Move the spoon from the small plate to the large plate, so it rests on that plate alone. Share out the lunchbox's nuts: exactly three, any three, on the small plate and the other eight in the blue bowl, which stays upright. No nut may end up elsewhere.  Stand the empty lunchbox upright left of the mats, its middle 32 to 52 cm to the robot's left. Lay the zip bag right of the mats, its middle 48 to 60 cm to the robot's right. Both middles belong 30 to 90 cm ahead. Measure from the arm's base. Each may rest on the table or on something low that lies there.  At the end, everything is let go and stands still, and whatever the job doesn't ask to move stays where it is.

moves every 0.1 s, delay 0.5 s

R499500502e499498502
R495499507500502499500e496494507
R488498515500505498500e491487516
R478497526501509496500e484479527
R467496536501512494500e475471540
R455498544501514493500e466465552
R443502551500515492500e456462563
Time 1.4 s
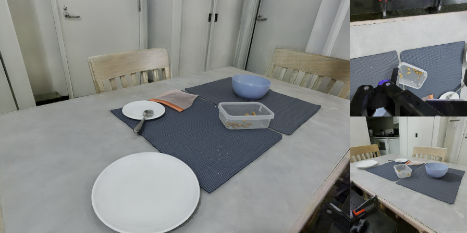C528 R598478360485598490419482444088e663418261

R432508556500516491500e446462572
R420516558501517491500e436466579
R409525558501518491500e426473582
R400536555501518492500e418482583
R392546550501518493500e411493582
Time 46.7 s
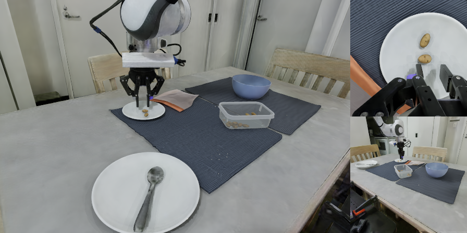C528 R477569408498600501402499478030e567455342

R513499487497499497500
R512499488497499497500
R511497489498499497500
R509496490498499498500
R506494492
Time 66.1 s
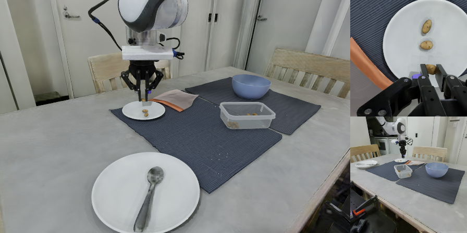C528 R478570412501600500402501478018e566460344

hold
R501499498
R501499498
R500505499
R500510499
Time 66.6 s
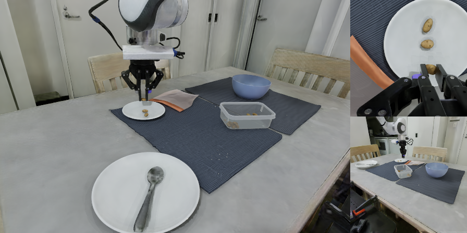C528 R478570413501600500403501477018e566460345

R500515499
R500518500
R499518501
R497517502
R495513503
R494509504502500503490
R493507505502500503514
R493505505502500503513
R493505505502500503513
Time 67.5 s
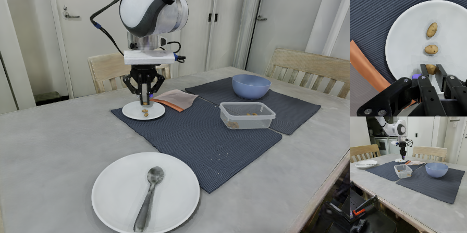C528 R480573412502600498403502477018e566461345

R493505505502500503505
R494493505
R495481503
R497459502
R498440501
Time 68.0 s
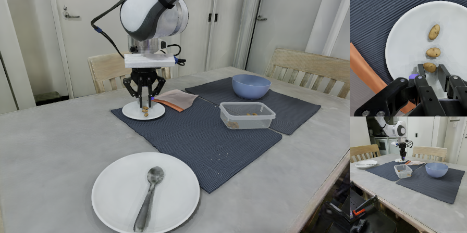C528 R480575411502600498403502477028e566462345

R501435498
R506439495
R508460493498500498500
R509480492498500497500
R510495492498500497500
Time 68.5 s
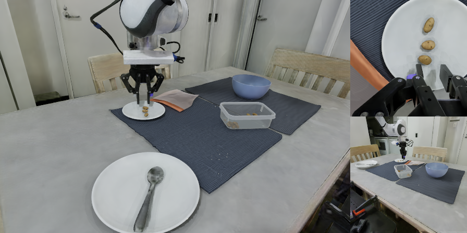C528 R477571413499600501403500477030e566460345

R509501492498500498500
R508500493
R506498494
R505496495
R504495496
